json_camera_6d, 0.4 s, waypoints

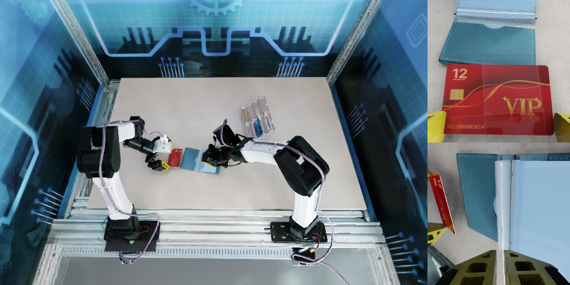R -38 80 1002, -66 30 69, 74 43 52, 5. L -190 63 1035, 71 40 57, -9 86 -50, 84. Camera 953, -1 -50 -87
{"right": {"position": [-0.038, 0.080, 1.002], "rotation": [0.138, -0.852, 0.504, 0.740, 0.427, 0.520], "gripper": 0.005}, "left": {"position": [-0.190, 0.063, 1.035], "rotation": [0.695, -0.305, -0.651, -0.088, 0.862, -0.499], "gripper": 0.084}}

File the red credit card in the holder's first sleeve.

{"right": {"position": [-0.039, 0.078, 1.001], "rotation": [0.137, -0.854, 0.501, 0.738, 0.426, 0.524], "gripper": 0.020}, "left": {"position": [-0.191, 0.061, 1.035], "rotation": [0.709, -0.292, -0.642, -0.087, 0.867, -0.491], "gripper": 0.074}}
